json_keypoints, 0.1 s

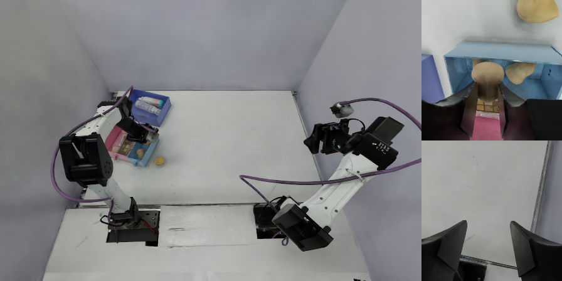R 209 -391 300, 80 16 -57, 19 -98 1, 61. L 344 295 98, 3 -38 -93, -94 29 -15, 24. Camera -125 2 855, 52 -3 -86, -3 -100 2
{"right": {"points": [112.9, -410.1, 368.5, 201.4, -351.5, 299.3, 217.3, -431.2, 299.8]}, "left": {"points": [341.0, 340.3, 209.0, 323.4, 301.8, 94.5, 365.1, 288.8, 101.0]}}

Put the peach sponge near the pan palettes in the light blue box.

{"right": {"points": [113.0, -409.9, 368.5, 201.5, -351.1, 299.4, 217.5, -431.1, 299.9]}, "left": {"points": [338.2, 345.6, 200.6, 335.9, 308.0, 86.2, 354.6, 301.8, 89.7]}}
